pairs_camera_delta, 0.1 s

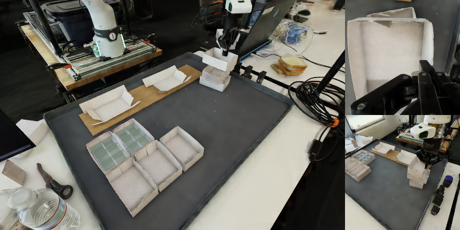R 231 -272 735, 1 71 70, 70 -51 50, 2. Camera 469, 1 -70 -72

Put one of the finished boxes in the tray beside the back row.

position x=-1 y=-6 z=-1 rotation rx=+1.4 ry=-0.9 rz=+0.9 grip=-2
